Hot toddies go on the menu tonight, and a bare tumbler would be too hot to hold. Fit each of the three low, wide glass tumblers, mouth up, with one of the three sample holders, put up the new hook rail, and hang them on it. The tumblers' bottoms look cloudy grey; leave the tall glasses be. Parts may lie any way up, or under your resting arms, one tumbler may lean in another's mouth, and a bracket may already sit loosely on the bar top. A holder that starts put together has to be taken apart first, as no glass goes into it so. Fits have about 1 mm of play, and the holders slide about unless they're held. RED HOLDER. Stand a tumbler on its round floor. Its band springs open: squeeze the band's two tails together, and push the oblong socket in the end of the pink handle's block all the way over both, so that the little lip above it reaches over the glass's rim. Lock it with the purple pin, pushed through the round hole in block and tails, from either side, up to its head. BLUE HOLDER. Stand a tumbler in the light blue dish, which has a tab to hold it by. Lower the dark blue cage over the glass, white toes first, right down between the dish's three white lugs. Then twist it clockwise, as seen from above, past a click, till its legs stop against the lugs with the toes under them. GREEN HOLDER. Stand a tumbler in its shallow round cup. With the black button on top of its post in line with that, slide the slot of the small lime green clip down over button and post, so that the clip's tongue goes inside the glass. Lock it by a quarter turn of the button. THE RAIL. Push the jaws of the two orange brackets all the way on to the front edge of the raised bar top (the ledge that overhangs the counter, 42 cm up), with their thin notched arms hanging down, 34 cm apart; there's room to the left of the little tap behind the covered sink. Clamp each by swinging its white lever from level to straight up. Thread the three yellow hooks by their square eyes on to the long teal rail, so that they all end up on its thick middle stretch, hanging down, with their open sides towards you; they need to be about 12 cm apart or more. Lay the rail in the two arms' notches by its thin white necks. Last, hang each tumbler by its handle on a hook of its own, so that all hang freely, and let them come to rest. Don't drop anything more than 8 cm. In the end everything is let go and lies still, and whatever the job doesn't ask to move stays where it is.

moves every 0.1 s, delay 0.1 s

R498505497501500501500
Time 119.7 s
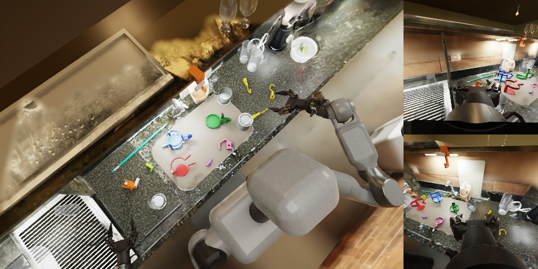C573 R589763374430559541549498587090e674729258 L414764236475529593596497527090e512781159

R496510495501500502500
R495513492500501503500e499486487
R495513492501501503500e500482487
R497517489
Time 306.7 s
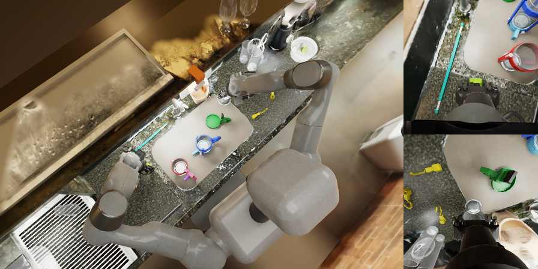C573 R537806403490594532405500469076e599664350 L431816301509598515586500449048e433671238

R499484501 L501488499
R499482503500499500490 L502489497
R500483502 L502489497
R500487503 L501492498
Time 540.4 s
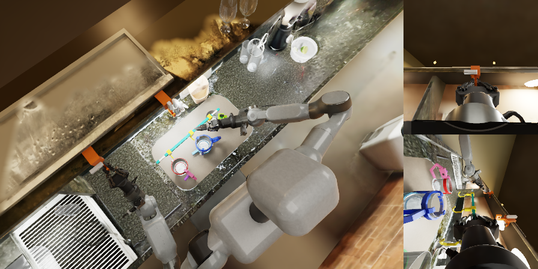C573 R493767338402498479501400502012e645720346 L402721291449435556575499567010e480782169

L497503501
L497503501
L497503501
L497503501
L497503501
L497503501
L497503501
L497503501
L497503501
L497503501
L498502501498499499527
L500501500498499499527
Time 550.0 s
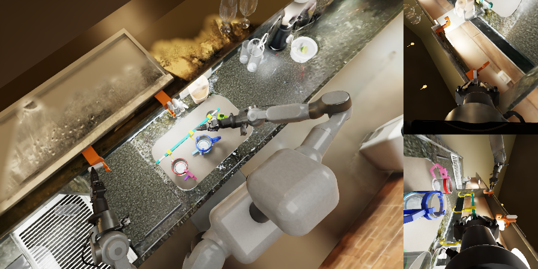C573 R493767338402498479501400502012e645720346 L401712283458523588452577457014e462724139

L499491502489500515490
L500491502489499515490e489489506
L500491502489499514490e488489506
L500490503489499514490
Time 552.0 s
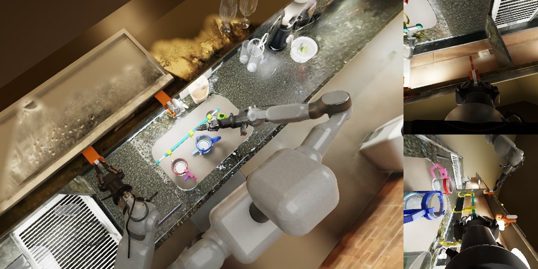C573 R493767338402498479501400502012e645720346 L406709288431535563428473436017e438714158

L506493506500502503490
L503494502
L502494501
L502494501
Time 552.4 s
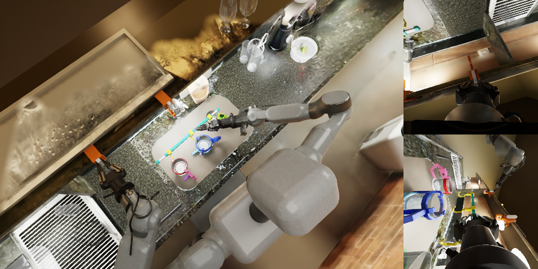C573 R493767338402498479501400502012e645720346 L407709289431534564427471437017e437714160

L502494501
L501495501
L501495501
L500495500
L499495499
L499496499
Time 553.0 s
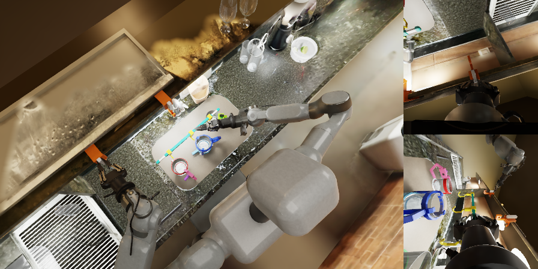C573 R493767338402498479501400502012e645720346 L408708290432534565427471438017e437714160

L499496500
L499497500
L499497499
L499497499
L499498500
L499498500
hold
L500503500500500499485
L501517500497500497500
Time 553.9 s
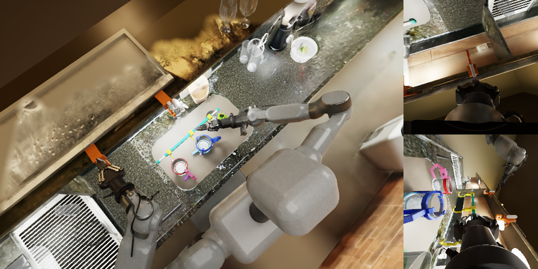C573 R493767338402498479501400502012e645720346 L407704290430530565428471436000e437714160

L500512500498500498500
L500500500500500500500
L500500500
hold
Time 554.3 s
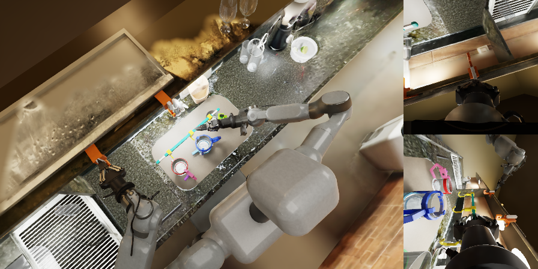C573 R493767338402498479501400502012e645720346 L407705290430531565428471437000e437714160

hold
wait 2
L506498495
L510495491
L511493490
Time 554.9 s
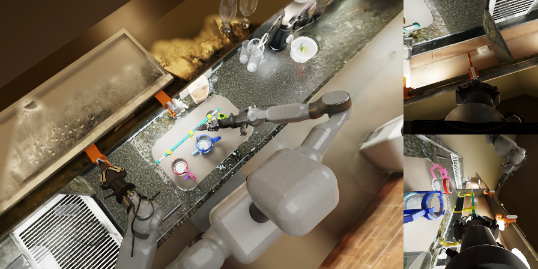C573 R493767338402498479501400502012e645720346 L409705288431531565428472437000e437714159

L506495494
L505496495
L505496495
L505495495
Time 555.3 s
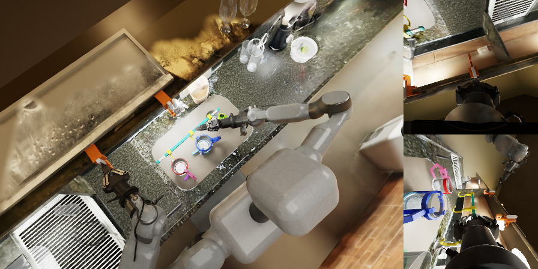C573 R493767338402498479501400502012e645720346 L412703286431531565428472437000e438714158

L504496495
L503497496
L503497496
L503497496
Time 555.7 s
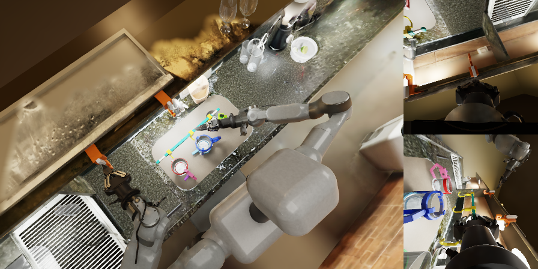C573 R493767338402498479501400502012e645720346 L414703284431531565428472437000e439715157

L503496496
L502497497
hold
hold
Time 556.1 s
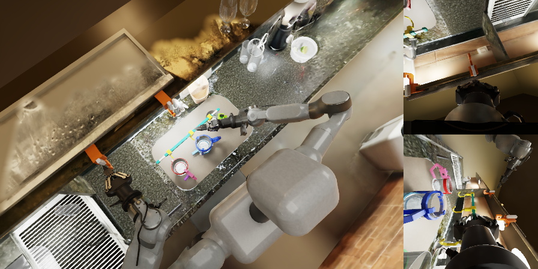C573 R493767338402498479501400502012e645720346 L415701283430531565428472436000e439715157

hold
hold
R497500498e498502502
R490498493501498500490e494504504
R480495485502496499490e489509508
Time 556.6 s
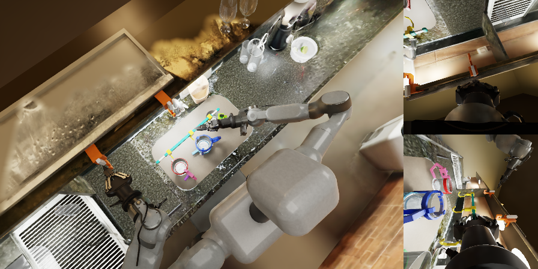C573 R491767337402499478501400501012e644722347 L414701283430531565428472436000e439715157

R470491478503495499490e483514510
R463485470504495500490e479519512
R458480465504494500490e475524512
R457474461503494501490e472528511
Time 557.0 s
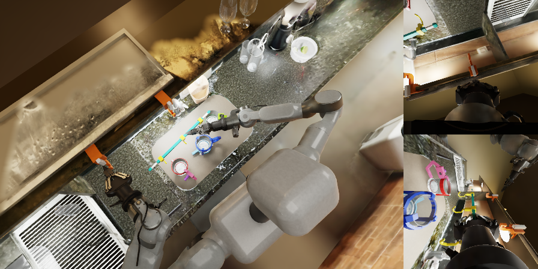C573 R478764328404504472497400495012e637728350 L414701283430531565428471436000e439715157

R457467461503496502490e470533509
R460462461502497502490e468537505
R464457465500498503490e468540501
R469454472499499503490e468542497
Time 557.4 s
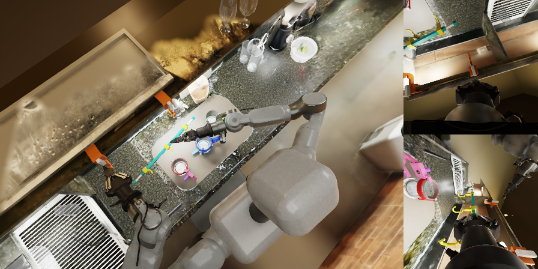C573 R462751315405505469498401490012e626741352 L414701283430531565428471436000e439715157

R475453479498501503490e470543493
R482452487496503503490e472542489
R488456493495503503490e475539486
R494461499494504503490e479536484
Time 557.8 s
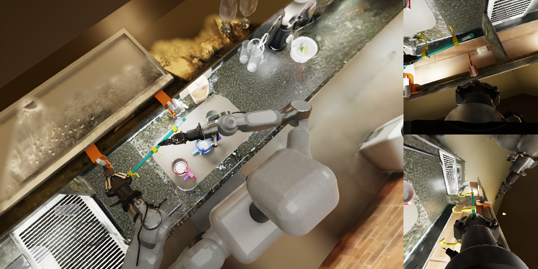C573 R454735311404503473499400493012e615756349 L414701283430531565428471436000e439715157

R498467504494504502490e482531483
R501474505495504501490e485526485
R501480506496503501490e489519488
R501487502497501501490e493512492
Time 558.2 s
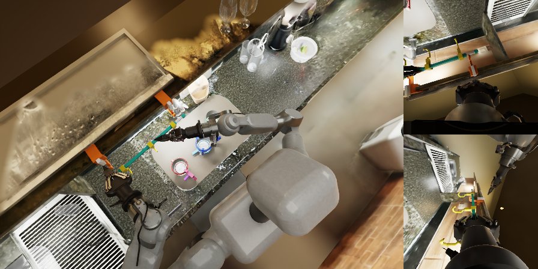C573 R454725314402501479500400499012e609766344 L414701283430531565428471436000e439715157

R501494500e497505496
R501497499
hold
hold
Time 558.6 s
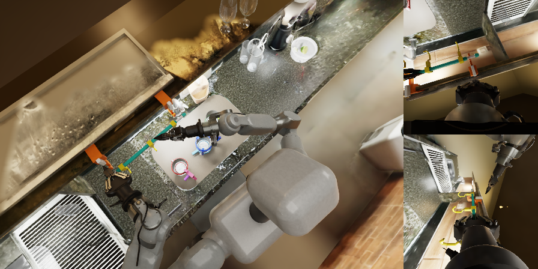C573 R454724314402500479500400501012e608768343 L414701283430531565428471436000e439715157

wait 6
R497500503
R494501507
R492501510
R493500509
R494500508
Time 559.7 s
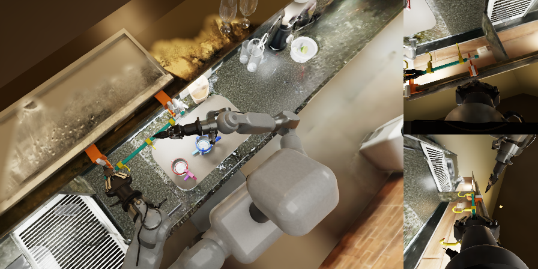C573 R452724317402500479500400501012e607768343 L414701283430531565428471436000e439715157

R495500505
R495500505
R495500505
R495502505
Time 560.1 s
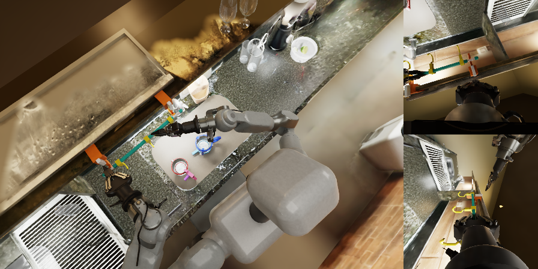C573 R450724319402500479500400501012e605768343 L414701283430531565428471436000e439715157

R496501504
R496501504500501500490
R496501504
R495501504
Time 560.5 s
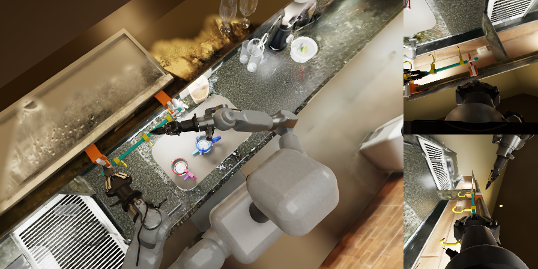C573 R449724320402500480500400501012e604768344 L414701283430531565428471436000e439715157

R496501504
R496502503
R496503503
R496503503
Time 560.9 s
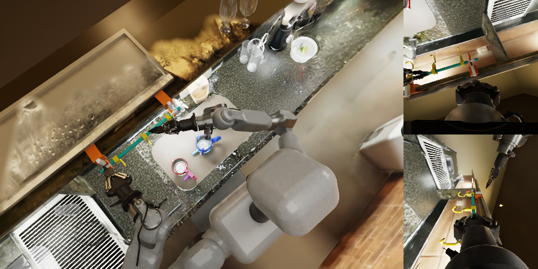C573 R447724322402500480500400501012e603768344 L414701283430531565428471436000e439715157

R497503504
R497504504
R496504504
R497503502
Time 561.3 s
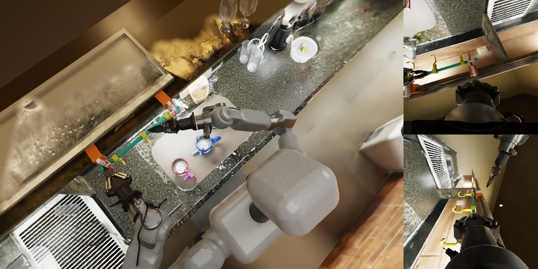C573 R446725323402500480500400501012e603768344 L414701283430531565428471436000e439715157

hold
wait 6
R500501500501499500490
R500503500
R500505502
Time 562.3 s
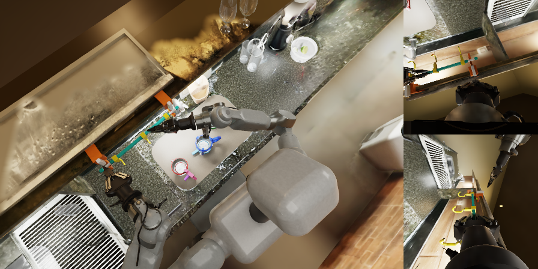C573 R446726323402500479500400500012e602768344 L414701283430531565428471436000e439715157

R501506501
R501506500
R500506500
R500506500
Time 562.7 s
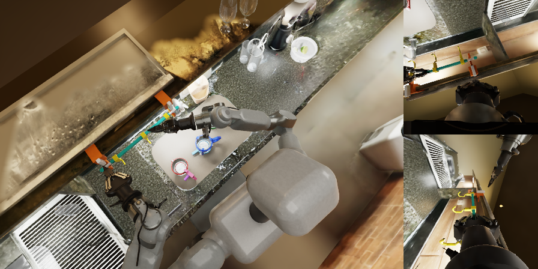C573 R446727323402499479501400500012e603769344 L414701283430531565428471436000e439715157

R500507500
R501506500
R501507500
R500507500
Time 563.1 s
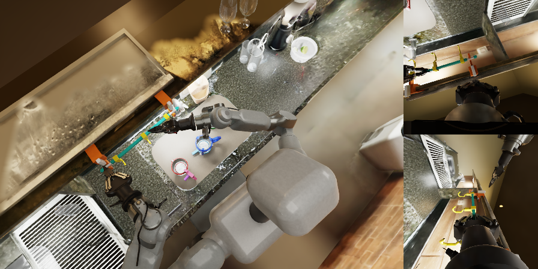C573 R446729323402499479501400500012e604769343 L414701283430531565428471436000e439715157

R500508500
R500506500
R500504500
R501502501
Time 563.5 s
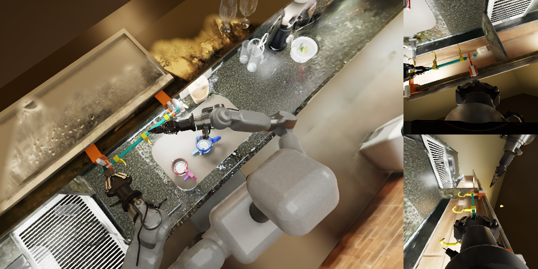C573 R446730323402499479501400500012e604769343 L414701283430531565428471436000e439715157

R501502501
R500502501
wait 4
R500501500499500500540
R500501500499500500540
R500500500500500500538
R500499500500500500518
